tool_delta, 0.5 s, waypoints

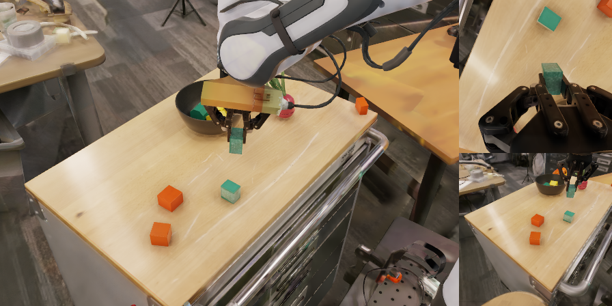R 15 593 725, -3 100 3, -99 -3 12, 27. Camera 686, 0 66 75, 100 0 0

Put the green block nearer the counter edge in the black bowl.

R395588482504501542473
